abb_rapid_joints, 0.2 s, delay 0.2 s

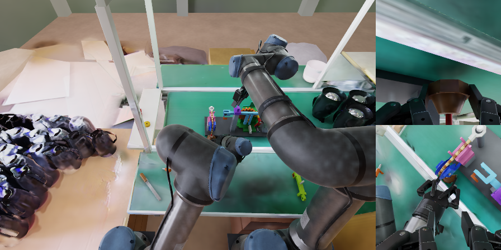R joints -84 -105 -79 -90 112 -39, 579 -209 295, -12 35 -93, 67 -66 -34, 34. L joints -126 -130 -107 -9 130 123, 562 -118 26, 63 35 -70, -49 87 0, 51. Camera -85 -1 914, 65 2 -76, 3 -100 -1
T_ROB_R: MoveAbsJ [-83.7,-105.1,-79.4,-90.5,111.5,-39.3], vmax, fine, tool0;
T_ROB_R: g_MoveTo 33.7;
T_ROB_L: MoveAbsJ [-125.6,-130.0,-106.7,-9.5,130.2,123.3], vmax, fine, tool0;
T_ROB_L: g_MoveTo 50.6;

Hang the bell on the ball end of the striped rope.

T_ROB_R: g_MoveTo 33.6;
T_ROB_L: MoveAbsJ [-125.6,-130.0,-106.5,-10.6,130.1,122.8], vmax, fine, tool0;
T_ROB_L: g_MoveTo 71.6;
